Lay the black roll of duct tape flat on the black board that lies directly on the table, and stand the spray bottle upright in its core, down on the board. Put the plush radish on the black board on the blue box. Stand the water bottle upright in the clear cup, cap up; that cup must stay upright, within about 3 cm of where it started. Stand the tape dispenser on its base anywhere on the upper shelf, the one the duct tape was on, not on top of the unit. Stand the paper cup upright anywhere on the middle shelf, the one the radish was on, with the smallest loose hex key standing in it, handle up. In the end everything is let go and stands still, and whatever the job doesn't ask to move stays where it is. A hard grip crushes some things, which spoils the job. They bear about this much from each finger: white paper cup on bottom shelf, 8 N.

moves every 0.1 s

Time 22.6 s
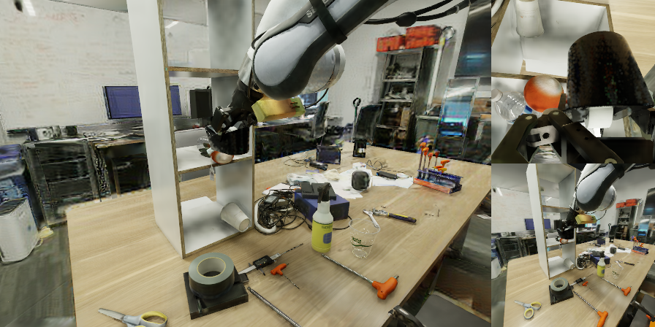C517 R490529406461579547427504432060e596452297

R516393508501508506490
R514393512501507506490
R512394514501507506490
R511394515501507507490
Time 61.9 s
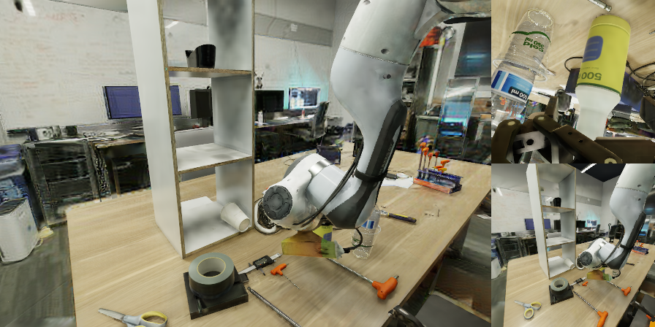C517 R561603417551554567414527544079e572465330

R412524545481470487500
R412527544483470486500
R411529543484470486500
R411531541486470486500
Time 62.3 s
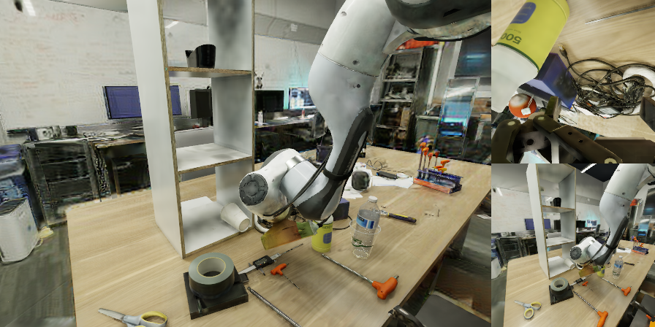C517 R537604428536560571410543510079e567471335

R411531541487470486500
R411532540488470486500
R411532540489470485500
R417531538491473486500
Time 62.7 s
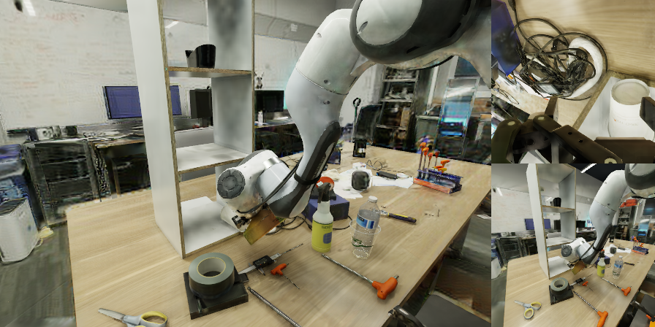C517 R512608438522564574420555477079e561480341

R423531535493476487500
R446528525495485492500
R467525516496492495500
R483522509496497498500
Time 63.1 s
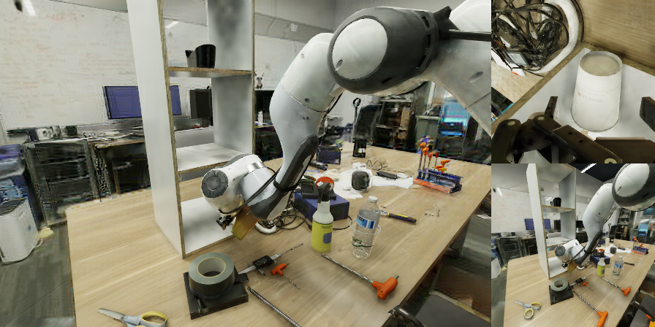C517 R495611446515565575433562460079e555490347

R490518505497499499500
R492516503497500500500
R493515501497500501500
R495514501
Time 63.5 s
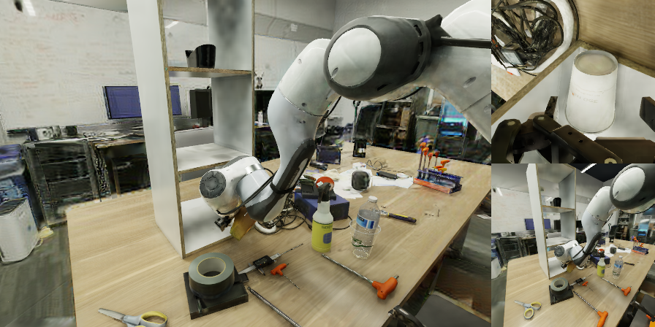C517 R493613447515566574433562458079e555492347

R497510501
R499506501
hold
hold
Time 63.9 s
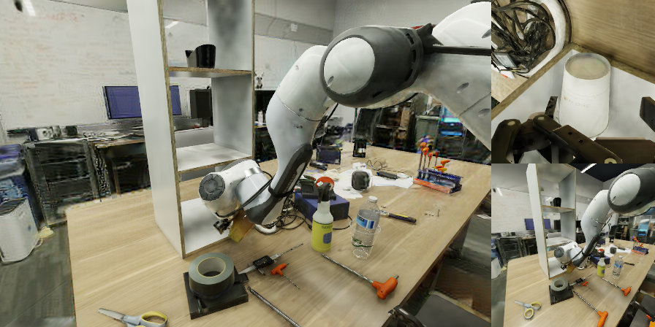C517 R492616447514567573433561457079e554494349

R501497500
R501498500
R502498499
R502498499
R502498499
R502498499
R501498499
R501498499
R501498498
R501500501
R502503504499500499500
R502507509
R502511514498501499500
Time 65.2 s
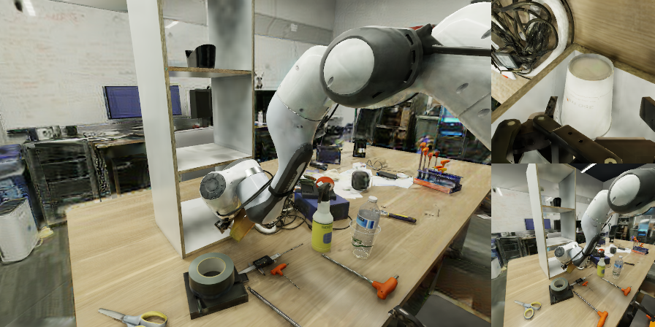C517 R493616448515567573433561457079e554494349

R500515519
R499520522498501499500
R498523523
R497524524498501499500
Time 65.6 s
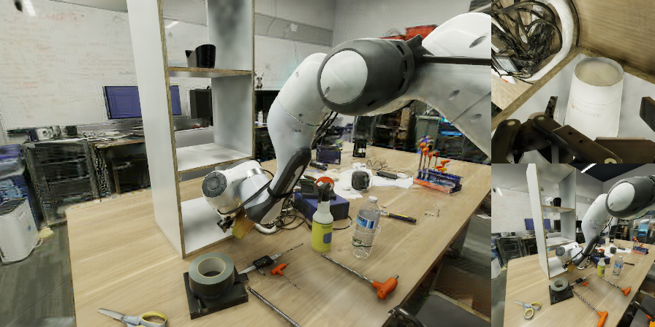C517 R495618452516568571434561457079e554498351

R496524524
R495524524498501499500
R495524524
R495524524498502499500
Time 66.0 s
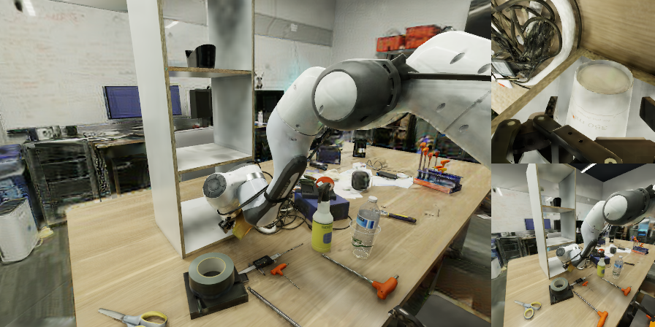C517 R496623458518569570435562456079e554504354

R493521521498501500500
R491519518498500500500
R488515516498499502500
R487513514498499503500
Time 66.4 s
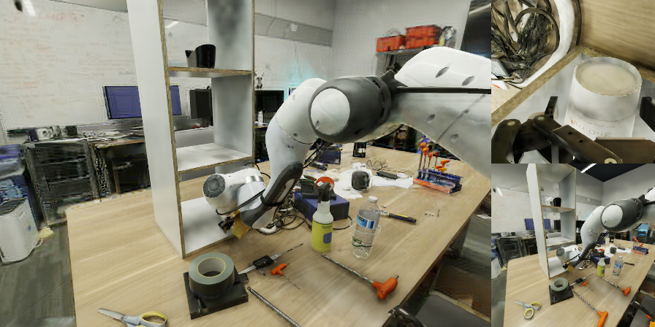C517 R494626463518570569435561455079e553510357

R489511511498500503500
R492510508
R494509505
R495509503
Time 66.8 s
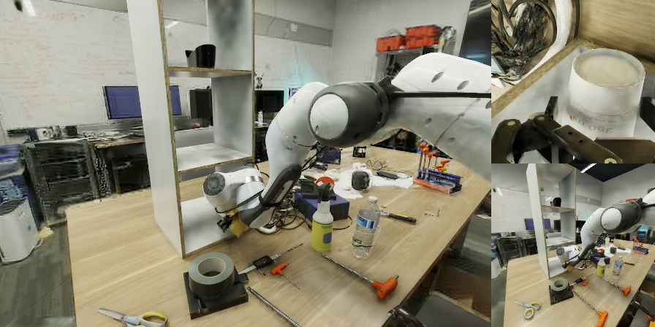C517 R493627464517571568434560454079e554512358

R496509503
R498508502
R499505502
R500502502
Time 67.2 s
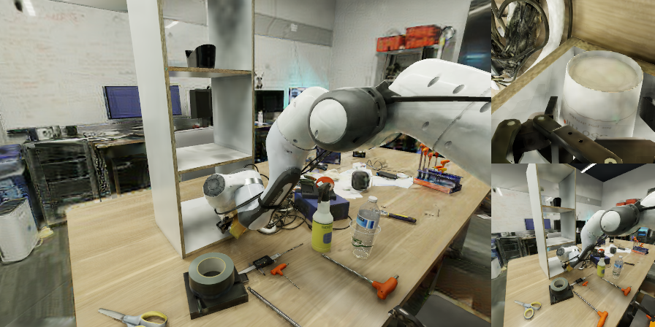C517 R492629465516572568433559454079e554514359

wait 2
R501498499
R501499499
R502499499
R502499499
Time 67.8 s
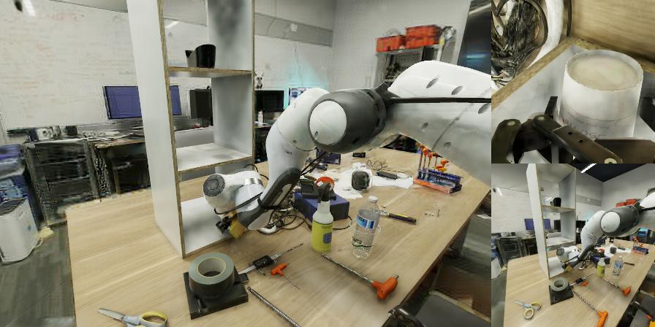C517 R492629465516572568433558454079e554515359

R501499499
R501499498
hold
R499499501499500500500
